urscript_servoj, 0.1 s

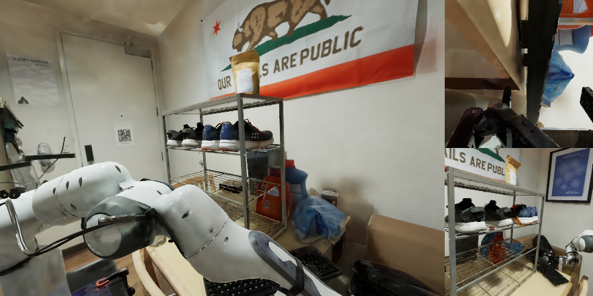R joints -51 72 -7 -69 98 93 -51, 620 -437 29, 87 50 -6, 6 2 100, 78. Camera 86 -651 527, 67 73 -12, 73 -68 -7
servoj([-0.8858, 1.2587, -0.1165, -1.1995, 1.7071, 1.6150, -0.8861])
rq_move(27)

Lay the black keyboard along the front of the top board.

servoj([-0.8766, 1.2505, -0.1131, -1.1945, 1.7179, 1.6423, -0.8458])
rq_move(26)
